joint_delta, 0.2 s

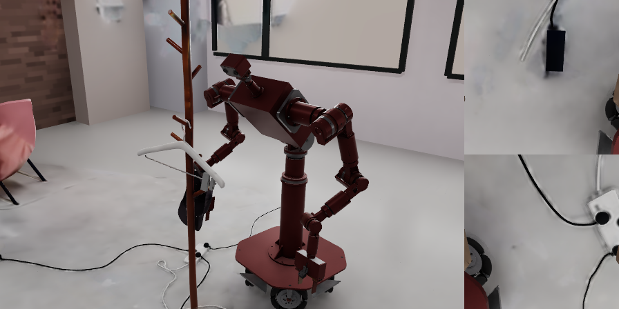R joints 118 -76 -87 -77 18 53 -8, 326 -399 421, 12 2 -99, 0 -100 -2, 74. L joints 64 88 -74 -77 9 51 -19, 321 414 419, 12 2 -99, -3 -100 -3, 74. Base. Camera 1525 1436 1600, -57 -74 -34, -79 61 0

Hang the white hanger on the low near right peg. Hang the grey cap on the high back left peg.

B509495505
